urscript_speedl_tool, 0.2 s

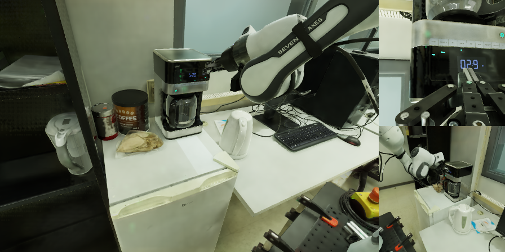R 74 197 678, -55 53 65, -78 -3 -63, 0. Camera 659, 4 55 84, 100 -7 0

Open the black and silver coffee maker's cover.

speedl(in_tool([-0.002, 0.002, 0.002, 0.00, -0.02, 0.00]), a=5)
rq_move(255)
